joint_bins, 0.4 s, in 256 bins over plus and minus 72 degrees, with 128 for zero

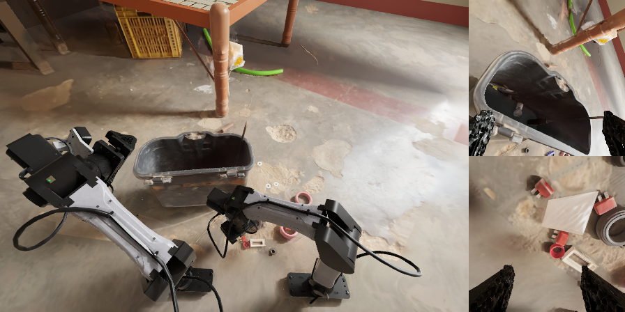R joints 62 101 75 -65 0 22, 143 47 96, -1 -1 -100, 64 -76 0, 59. L joints 58 74 106 -84 52 -10, 236 361 427, 87 -9 -49, 34 -62 71, 94. Camera -101 56 850, 62 2 -78, 4 -100 1

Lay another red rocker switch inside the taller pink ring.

123 146 130 144 128 115 159 128 128 128 128 128 128 255
